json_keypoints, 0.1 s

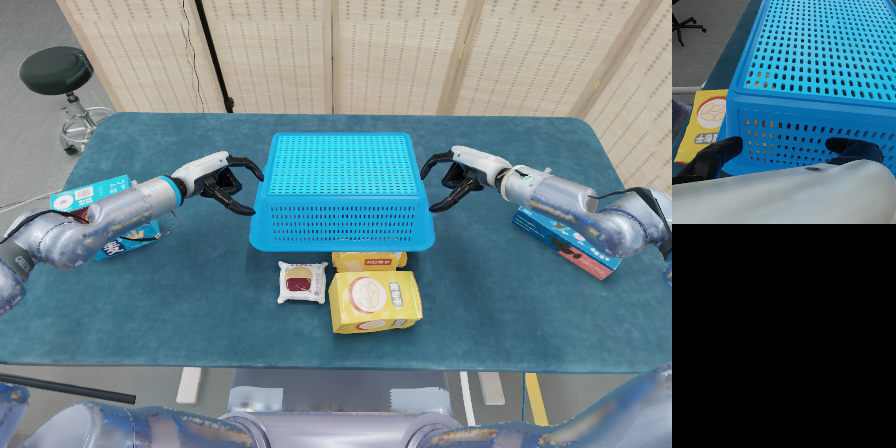R 449 -158 175, -15 81 -56, 99 13 -8, 74, tips -7 84 130, -16 145 142, -21 81 86, -34 82 69, -52 82 66. L 432 166 173, -7 -86 -50, 100 -4 -7, 77, tips -5 79 133, 7 145 145, 16 75 90, 28 82 72, 46 81 66. Camera -4 -2 704, 58 2 -82, 4 -100 0
{"right": {"points": [467.6, -255.1, 242.9, 402.8, -163.8, 179.2, 495.4, -151.3, 171.7], "thumb": [-7.3, 84.4, 129.9], "index": [-16.0, 145.0, 142.1], "middle": [-21.4, 80.6, 85.7], "ring": [-33.6, 82.5, 68.6], "little": [-51.8, 81.9, 66.2]}, "left": {"points": [440.9, 269.6, 232.9, 480.4, 163.7, 169.7, 383.5, 167.9, 176.9], "thumb": [-5.3, 78.9, 133.1], "index": [7.3, 144.9, 144.7], "middle": [16.0, 75.2, 90.1], "ring": [28.1, 82.4, 72.1], "little": [45.5, 80.6, 66.4]}}

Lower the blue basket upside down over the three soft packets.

{"right": {"points": [433.6, -247.3, 247.7, 363.8, -156.3, 186.4, 462.4, -140.4, 179.5], "thumb": [-7.2, 85.1, 129.3], "index": [-16.0, 144.9, 142.1]}, "left": {"points": [403.7, 256.8, 237.5, 445.4, 148.8, 177.2, 342.9, 154.5, 183.8], "thumb": [-5.3, 79.5, 132.7], "index": [7.4, 144.3, 144.8]}}
